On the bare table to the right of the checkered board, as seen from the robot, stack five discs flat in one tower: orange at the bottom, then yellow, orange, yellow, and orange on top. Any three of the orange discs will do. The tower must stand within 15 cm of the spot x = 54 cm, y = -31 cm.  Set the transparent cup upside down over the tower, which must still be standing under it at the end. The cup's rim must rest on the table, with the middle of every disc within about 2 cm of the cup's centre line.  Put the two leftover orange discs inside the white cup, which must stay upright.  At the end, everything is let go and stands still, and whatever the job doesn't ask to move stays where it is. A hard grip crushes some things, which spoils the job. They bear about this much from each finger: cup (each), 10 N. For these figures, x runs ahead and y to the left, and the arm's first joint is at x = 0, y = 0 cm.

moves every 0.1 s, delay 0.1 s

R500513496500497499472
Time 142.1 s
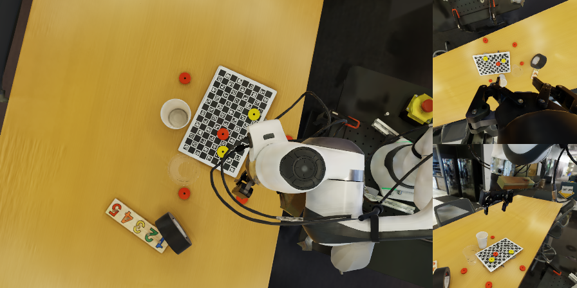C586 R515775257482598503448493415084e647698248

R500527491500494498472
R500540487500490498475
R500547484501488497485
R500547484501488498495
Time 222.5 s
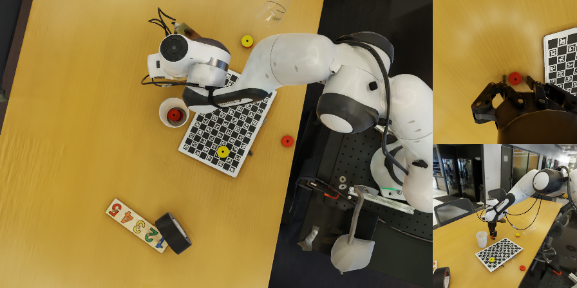C586 R472871328501600500576499436056e568742299

hold
hold
hold
R499501500499500501469
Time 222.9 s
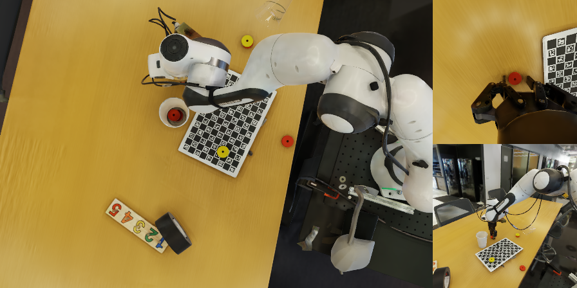C586 R472870328501600500576499436056e568742299

R499501500499500501469
R499501500500500501471
R498501499500499501482
R498501499500499501489
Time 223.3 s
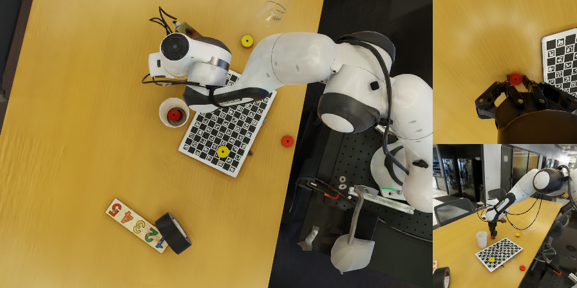C586 R472870328501600500576499435036e569742299

R498501499500499501489
R498501499500499501489
R498501499
hold
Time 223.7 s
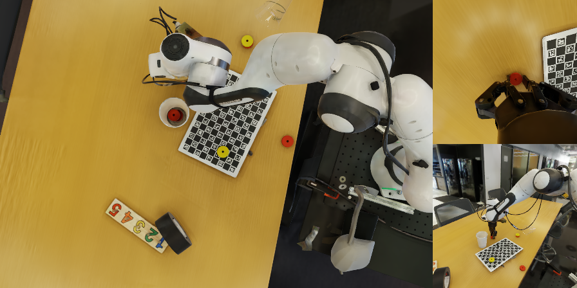C586 R472870328501600500576500435036e569742299

hold
hold
R503488502
R506476504
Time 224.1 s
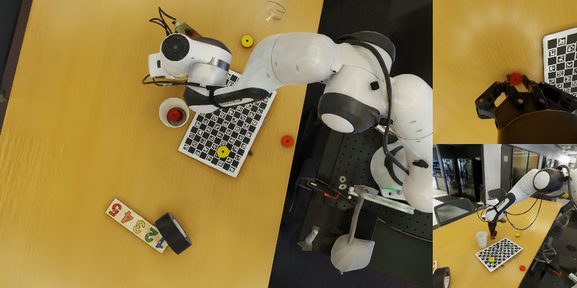C586 R472870328500600500577500436036e569741299

R517469511
R529466517
R536470518
R542476520
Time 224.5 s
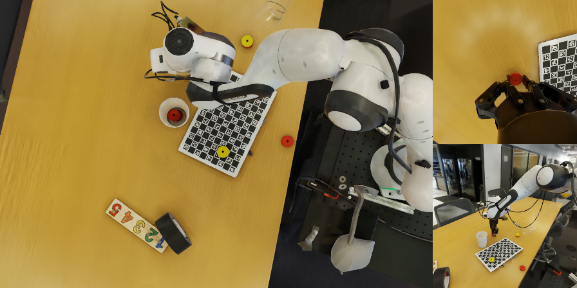C586 R476863332499600501577501436036e573736300

R545481519
R544484519
R545486520
R545487521
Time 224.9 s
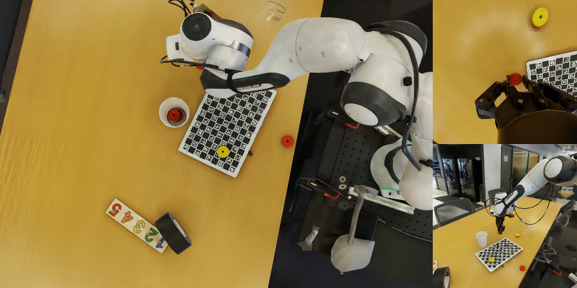C586 R487859338501600501577500436036e579729301

R544488521
R544489521
R543489522
R542490521
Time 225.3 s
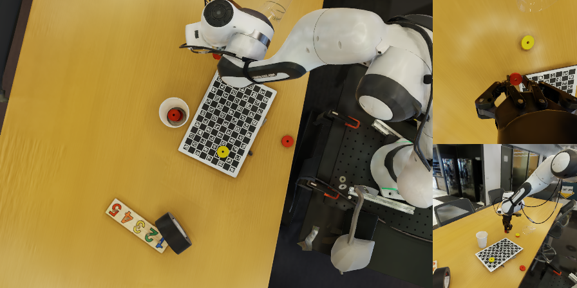C586 R500858345501600500577499436036e586724302

R541492522
R540493522
R537495520
R529501516
